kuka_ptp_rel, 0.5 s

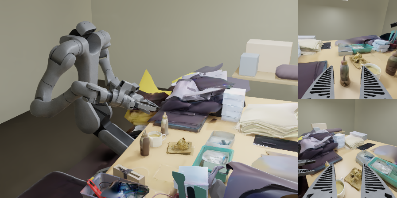R joints -112 -18 24 -153 11 -52 57, 417 -112 272, 62 69 -38, 74 -67 -1, 83. L joints 146 54 11 -136 -21 -13 27, 348 138 145, 91 -31 -27, -32 -95 0, 82. Camera 954 -1609 892, -32 88 -34, 94 34 0

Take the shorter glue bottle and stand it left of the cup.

END
